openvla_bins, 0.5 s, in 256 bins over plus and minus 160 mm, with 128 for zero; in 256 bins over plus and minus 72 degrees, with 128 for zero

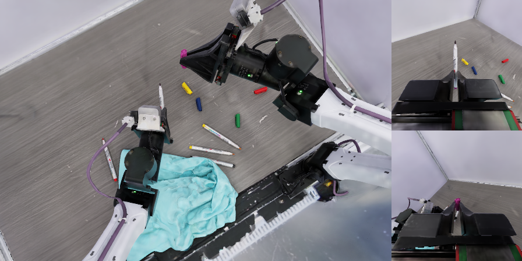R -16 -150 516, -94 -34 2, 30 -78 55, 13. L -91 -53 661, 11 -92 36, 99 9 -9, 9. Camera 752, 0 -19 -98

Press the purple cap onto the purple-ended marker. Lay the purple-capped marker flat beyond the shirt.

113 132 143 128 128 128 0 135 126 126 139 127 133 0
